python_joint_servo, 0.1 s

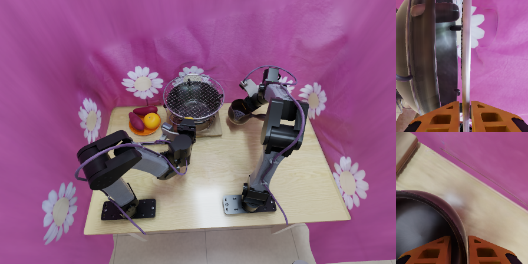R joints -14 104 74 -33 -19 -43, 432 -284 106, 50 21 -84, 53 -84 10, 10. L joints -58 91 24 64 -48 -92, 295 -10 176, 99 -16 -4, 4 -1 100, 5. Camera -199 -13 848, 54 -4 -84, -5 -100 1
right.servo_j([-0.252, 1.819, 1.289, -0.567, -0.332, -0.755])
right.gripper.move(0.010)
left.servo_j([-1.015, 1.589, 0.418, 1.108, -0.846, -1.613])
left.gripper.move(0.005)

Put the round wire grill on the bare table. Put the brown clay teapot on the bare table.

right.servo_j([-0.328, 1.735, 1.195, -0.553, -0.324, -0.737])
right.gripper.move(0.000)
left.gripper.move(0.000)
